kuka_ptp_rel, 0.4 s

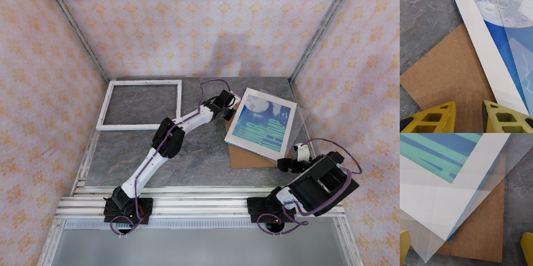R joints -56 78 28 -30 -35 -57, 195 -424 26, 56 19 -81, 11 -98 -15, 92. L joints -41 154 134 -25 0 0, 486 -167 35, 50 -48 -72, -69 -72 0, 23. Camera -112 3 852, 49 0 -87, 0 -100 0

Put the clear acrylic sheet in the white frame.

R: PTP_REL {A1 0.58, A2 0.13, A3 -1.74, A4 1.69, A5 0.05, A6 1.17}
R: GRIP(93.0)
L: GRIP(23.6)
